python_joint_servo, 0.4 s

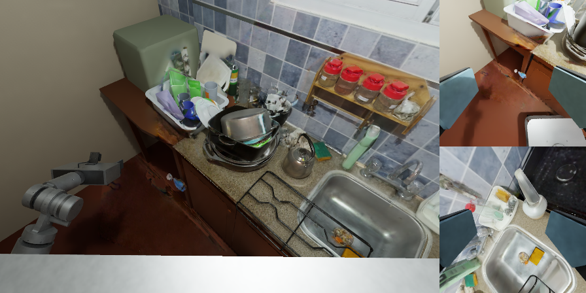R joints 101 -69 115 106 -10 -96 -99, 224 -793 439, 23 -56 -80, -89 21 -41, 82. L joints -85 -88 113 -124 18 73 -20, 482 395 424, 75 0 -66, -1 -100 -1, 82. Torso joints 292. Base. Camera 72 0 1020, 64 1 -77, 1 -100 0
right.servo_j([1.758, -1.211, 2.001, 1.846, -0.176, -1.672, -1.736])
right.gripper.move(0.082)
left.servo_j([-1.478, -1.537, 1.964, -2.172, 0.309, 1.275, -0.348])
left.gripper.move(0.082)
torso.move(0.292)
base.move(0.000, 0.000, 0.000)

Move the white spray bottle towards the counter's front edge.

right.servo_j([1.600, -1.150, 2.003, 1.824, -0.056, -1.500, -1.880])
